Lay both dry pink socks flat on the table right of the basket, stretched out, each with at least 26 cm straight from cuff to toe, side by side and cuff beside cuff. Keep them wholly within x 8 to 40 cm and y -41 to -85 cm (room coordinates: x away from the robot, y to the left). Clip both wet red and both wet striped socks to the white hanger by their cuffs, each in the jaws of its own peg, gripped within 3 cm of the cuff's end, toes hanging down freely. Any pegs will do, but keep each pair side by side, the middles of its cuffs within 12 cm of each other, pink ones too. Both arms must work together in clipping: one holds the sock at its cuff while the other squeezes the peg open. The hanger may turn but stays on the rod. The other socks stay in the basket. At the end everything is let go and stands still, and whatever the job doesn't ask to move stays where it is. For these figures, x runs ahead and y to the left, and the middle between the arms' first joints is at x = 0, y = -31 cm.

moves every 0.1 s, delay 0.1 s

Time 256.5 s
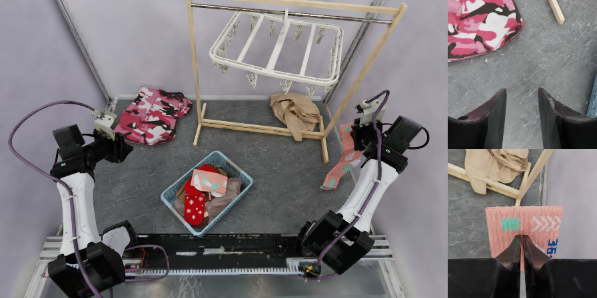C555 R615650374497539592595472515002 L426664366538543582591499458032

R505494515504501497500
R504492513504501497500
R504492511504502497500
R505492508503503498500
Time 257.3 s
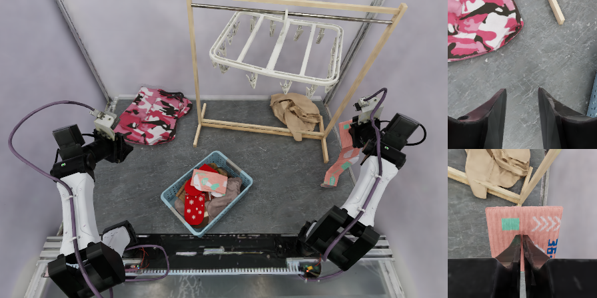C555 R615651378496539592595472516002 L426664366538543582591499458032

R504492503503502498500
R503494502502502499500
R501496501
R501497500
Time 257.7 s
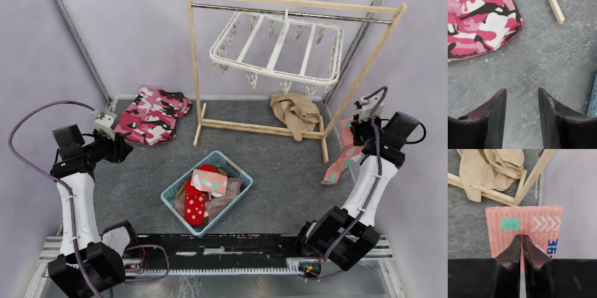C555 R616650379499537593595470513002 L426664366538543582591499458032

hold
R499498500
R499498500
R499498500
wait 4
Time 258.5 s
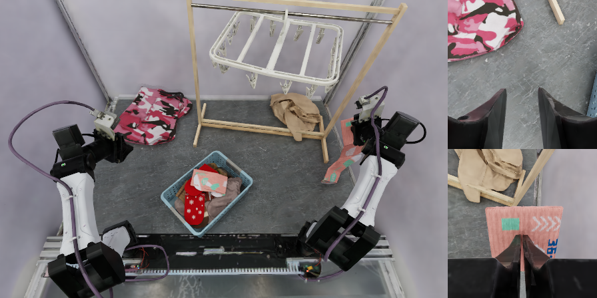C555 R616650379499537593595470513002 L426664366538543582591499458032

hold
hold
hold
hold
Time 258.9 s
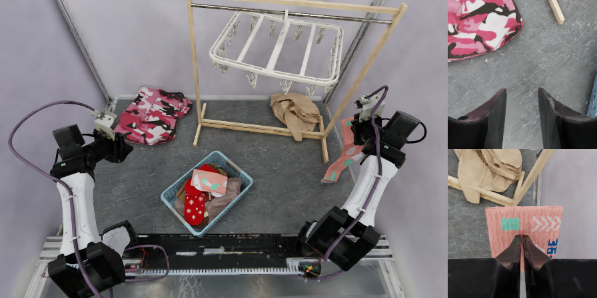C555 R616649379499536593594470513002 L426664366538543582591499458032

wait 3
R498501505500498500500
R497501511500497500500
R496500517500496500500
R496500520500495500500
R498498519501496499500
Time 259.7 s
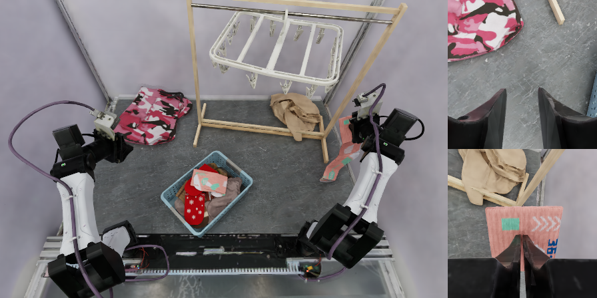C555 R615650382496538593594471516002 L426664366538543582591499458032

R499496517501497499500
R500495515502497498500
R501494511502498498500
R501496509502499498500
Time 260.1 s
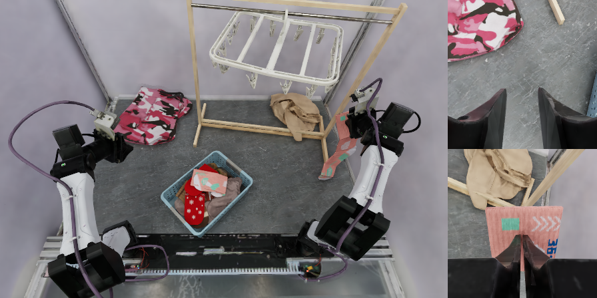C555 R614650387492539592594472520002 L426664366538543582591499458032

R501496509502499498500
R500496511502498498500
R501496513502498498500
R502497510502499498500
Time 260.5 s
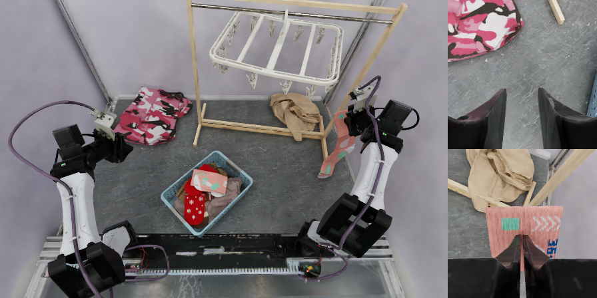C555 R613650389490539592593472522002 L426664366538543582591499458032

R502497507
R503496504503500498500
R503496503503500498500
R503496503503500498500
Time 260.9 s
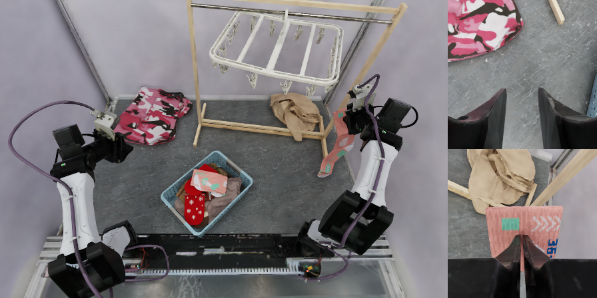C555 R613650390489538592593472523002 L426664366538543582591499458032

R503497503
R503498502
R502500501
hold
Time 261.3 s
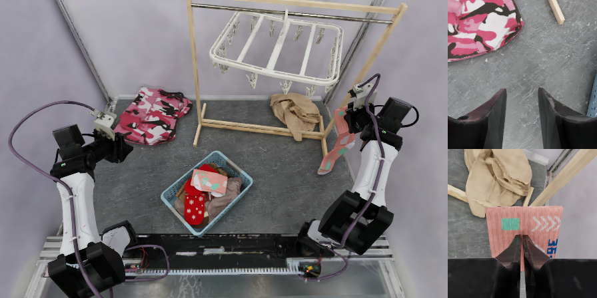C555 R613648391490536593593470522002 L426664366538543582591499458032

R501503500
R501504499
R500504499
R500504499
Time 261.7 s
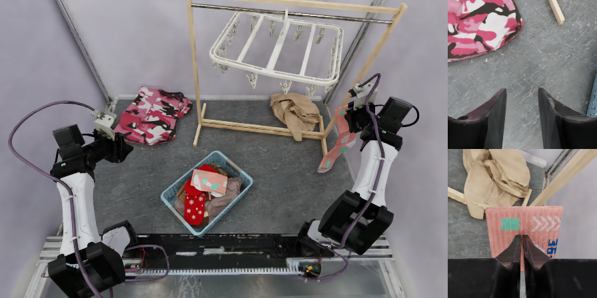C555 R614648391490536593593469522002 L426664366538543582591499458032

R500504499
R500504499
R500504499
R500504499
R500504499
R500503499
hold
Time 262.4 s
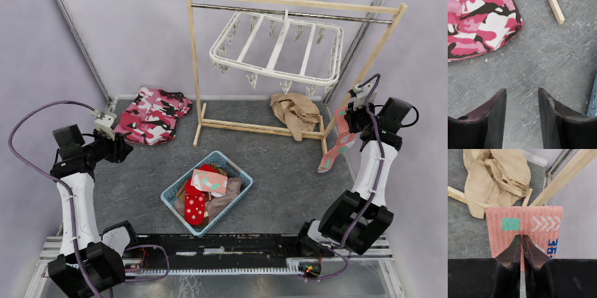C555 R614649391490536593593470522002 L426664366538543582591499458032

hold
hold
hold
R493503506501494501500
R488505512502488502500
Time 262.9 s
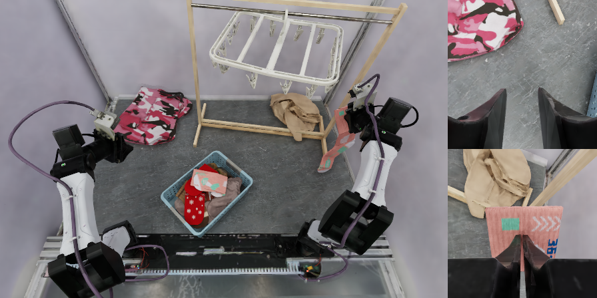C555 R613649391489536593593469523002 L426664366538543582591499458032

R483507517504482503500
R481506520505480503500
R478504520506477502500
R475503519507476500500
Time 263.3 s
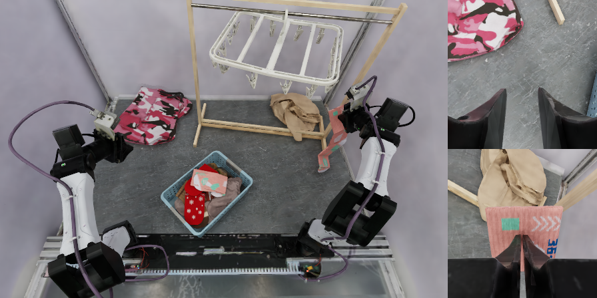C555 R610653395475535590590473535002 L426664366538543582591499458032

R474505516505474499500
R472506514504473498500
R468507511502471497500
R465511506500470496500
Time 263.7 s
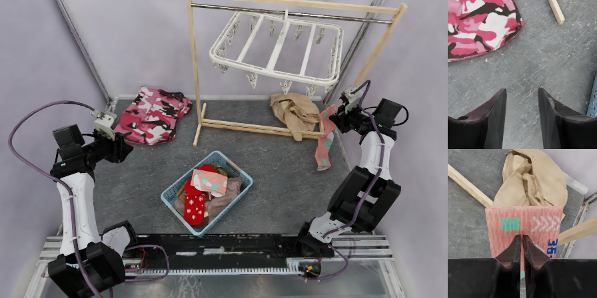C555 R605660401454534582579474555002 L426664366538543582591499458032

R461518497496472494500
R460526490493474492500
R467521487493480493500
R468522484492482493500
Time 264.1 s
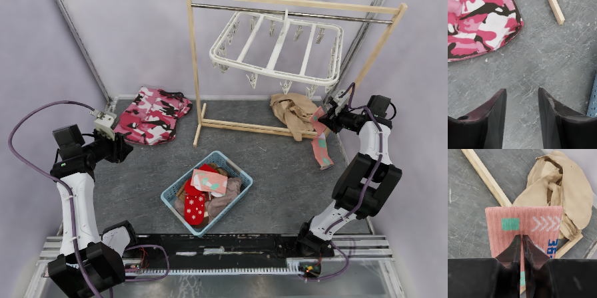C555 R595668402438541567561472574002 L426664366538543582591499458032

R470524483492483492500
R474520485493486492500
R473525485491486491500
R474529484490486489500
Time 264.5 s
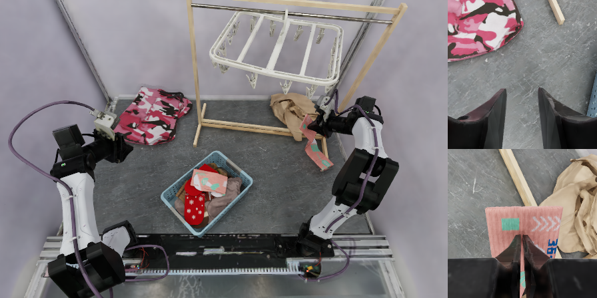C555 R588675398432549555548473583002 L426664366538543582591499458032

R478525486490488490500
R476529483490488489500
R476531481489487488500
R478527481490489489500
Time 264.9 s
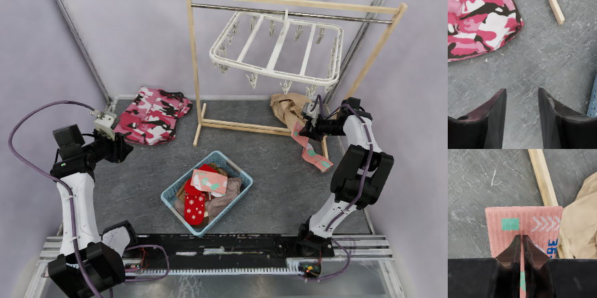C555 R581682396431558543535474590002 L426664366538543582591499458032

R474532476489488489500
R473536471488488488500
R474534471489488487500
R472533470490488486500
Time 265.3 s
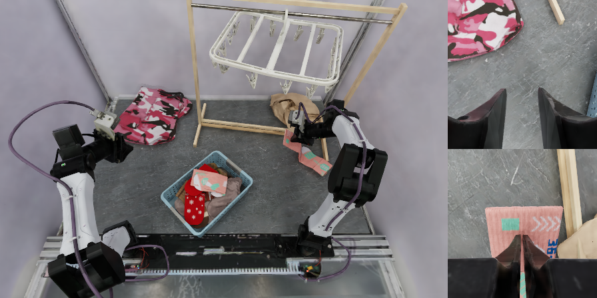C555 R572690392432567531519476595003 L426664366538543582591499458032

R474533469489489485500
R479533468489490485500
R479530469491490484500
R478528471492489484500
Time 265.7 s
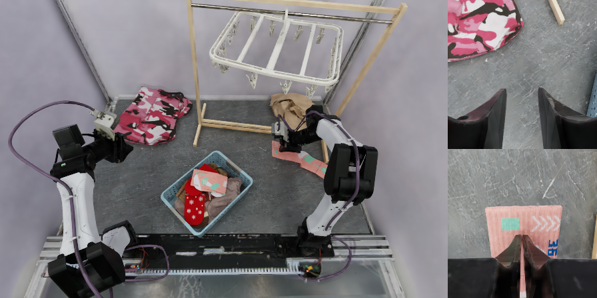C555 R563700385438577517505482598002 L426664366538543582591499458032

R479526473493490485500
R481525470493488482500
R485524467494488480500
R492519472495492483500
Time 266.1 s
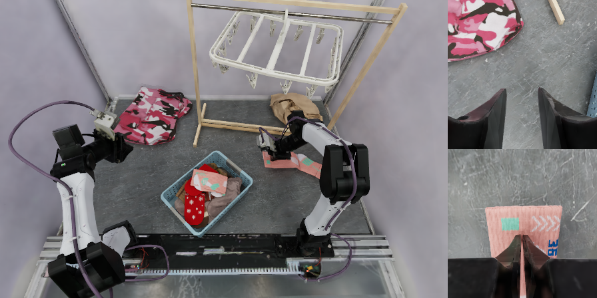C555 R555707378448585504488488598002 L426664366538543582591499458032

R497517470495492482500
R502512474496494483500
R502510473497494483500
R501505478497496487500
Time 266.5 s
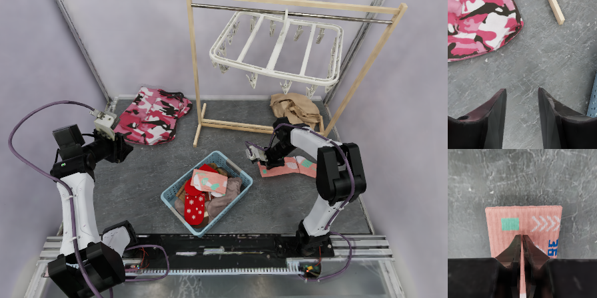C555 R552713371460592496476494597002 L426664366538543582591499458032

R503503480498497488500
R504500483499498489500
R503500482499497489500
R502500482498497490500
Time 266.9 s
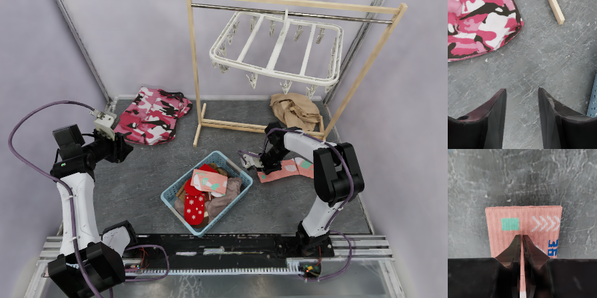C555 R551716367468595493470497595002 L426664366538543582591499458032

R503498484499498491500
R504498485498498491500
R504499484498498491500
R504498485498499492500
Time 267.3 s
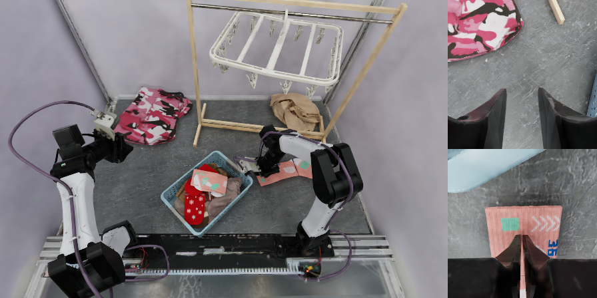C555 R550717365474596492467498594002 L426664366538543582591499458032

R505498486498500493500
R506497487498501494500
R506496490498501495500
R506495491498501496500
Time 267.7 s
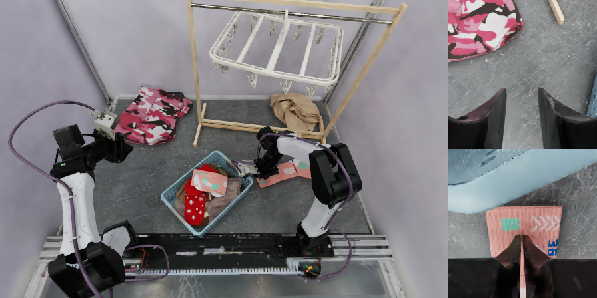C555 R550717364476597492465500594002 L426664366538543582591499458032

R505495491498501496500
R505495491498501496500
R505495491498501497500
R504495492498501498500
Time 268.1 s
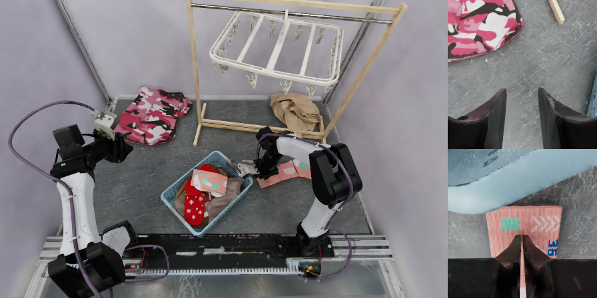C555 R550717363478597492465500594002 L426664366538543582591499458032

R503497494
R502500496
R501501498
hold
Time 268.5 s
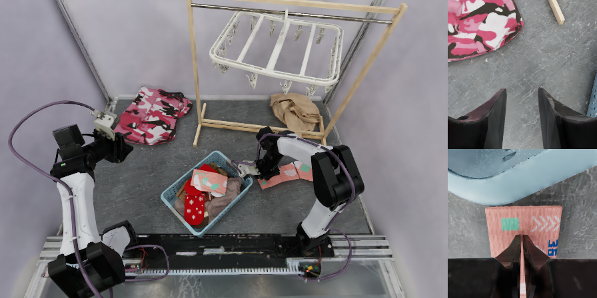C555 R551716362479597491466502594002 L426664366538543582591499458032

hold
hold
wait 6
R499501500500500500528
R499501500500500500528
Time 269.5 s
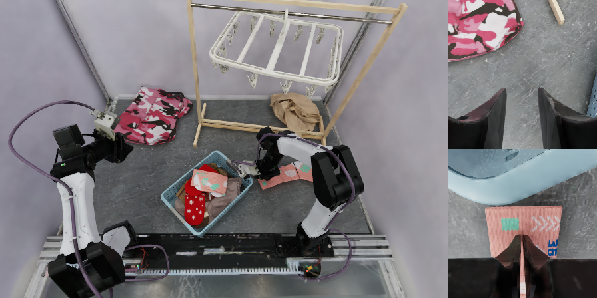C555 R551716361479597490466502594007 L426664366538543582591499458032

R499501500500500500522
hold
hold
hold
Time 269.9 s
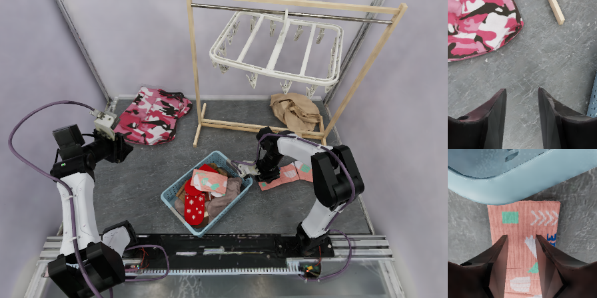C555 R551716361479597490466502594029 L426664366538543582591499458032

hold
R500489501
R500476501
R492461500499501502500
R482447502500501504500
R467440501499503508500
R457439496497504511500
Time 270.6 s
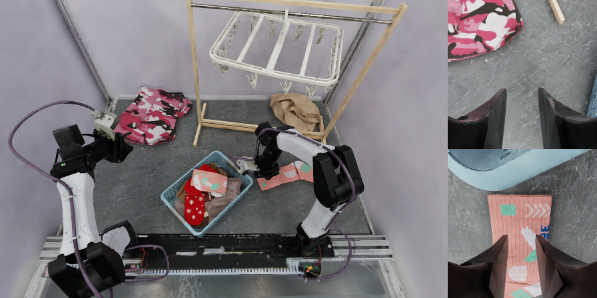C555 R547706363478597491466502594029 L426664366538543582591499458032

R454449490495505510500
R455459486494506509500
R463471485494505506500
R463481484494505503500
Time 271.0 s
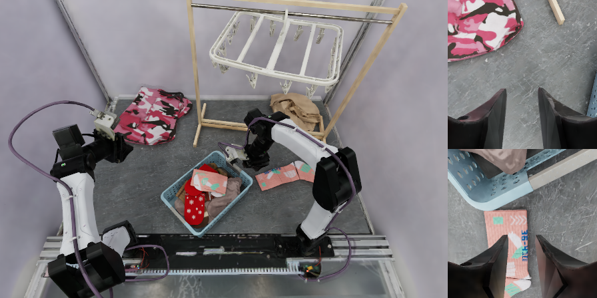C555 R533693362470595491468499595029 L426664366538543582591499458032

R460486485495505502500
R463488488497505501500
R461489488498505501495
R461489489499506500495
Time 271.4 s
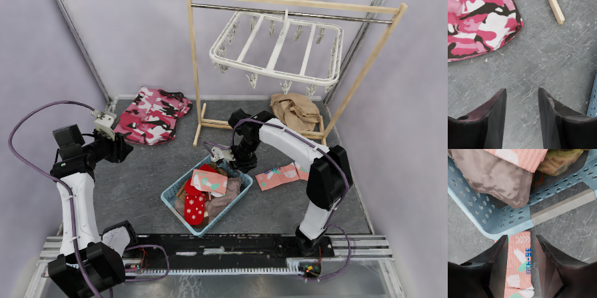C555 R522691357470595488469502595028 L426664366538543582591499458032

R465490493500506500500
R463491493501505500500
R463491493502506499500
R467490496502505499500
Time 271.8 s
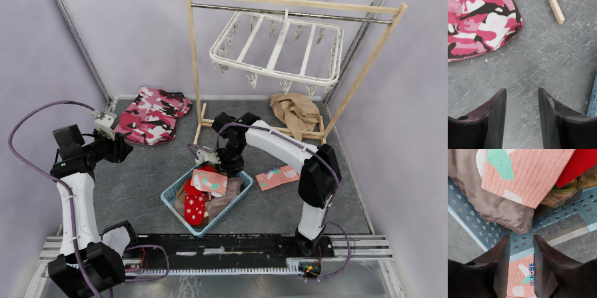C555 R511690354471595487471504596025 L426664366538543582591499458032

R463490495503505499495
R466491495502505499495
R468491496502505499500
R478492498502504499500
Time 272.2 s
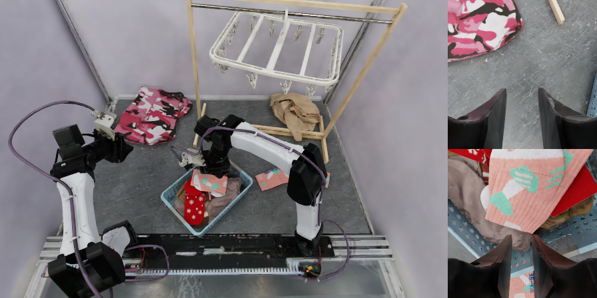C555 R499689351472595489473503596021 L426664366538543582591499458032

R483492499502504499500
R486492501502504499500
R484491501502504500500
R484492500502503501500
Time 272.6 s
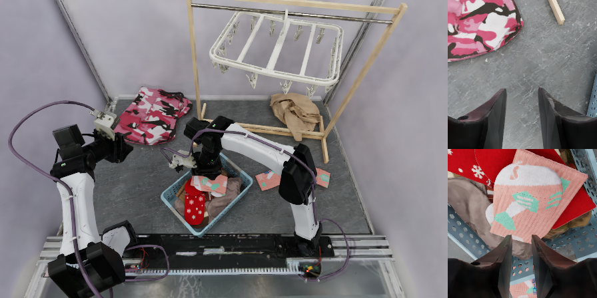C555 R495689349473596489475504597021 L426664366538543582591499458032

R487493500
R488492501
R488492503
R488493503
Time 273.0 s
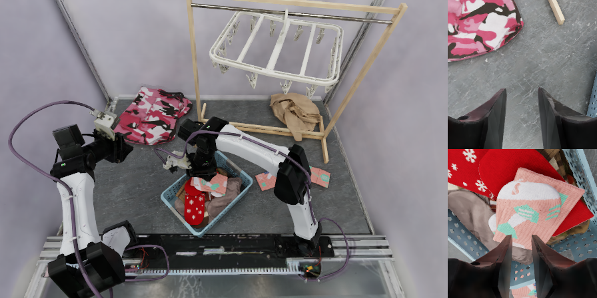C555 R491688348474596489476504597021 L426664366538543582591499458032

R489493502502501500500
R492493503
R494493503
R497494504
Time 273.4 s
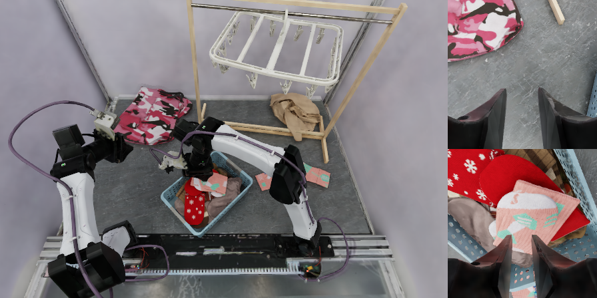C555 R488688348474596489476504597021 L426664366538543582591499458032

R498494505
R497493505503501501500
R497493505503501502500
R497494504502501502500
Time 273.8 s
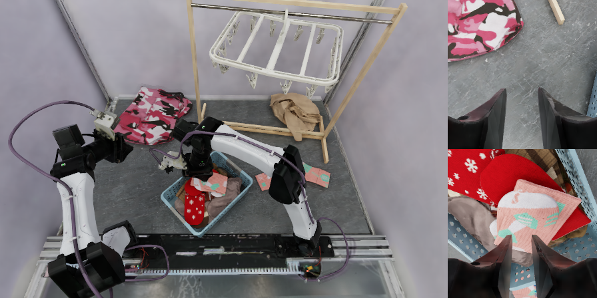C555 R488688348474596490477504597021 L426664366538543582591499458032

R498497503
R498497502
R498498502
hold
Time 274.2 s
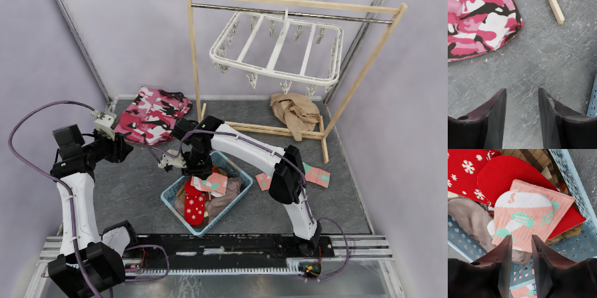C555 R488687348473596491477503597021 L426664366538543582591499458032

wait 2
R498503500501500499500
R496505499501499498500
R496506499
R494508498501499497500
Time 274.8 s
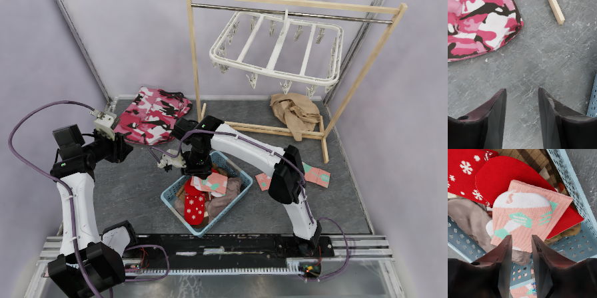C555 R487688349474596492477502597021 L426664366538543582591499458032

R495508496501499496500
R495506497501499497500
R496507496500499496495
R498507496500499496495
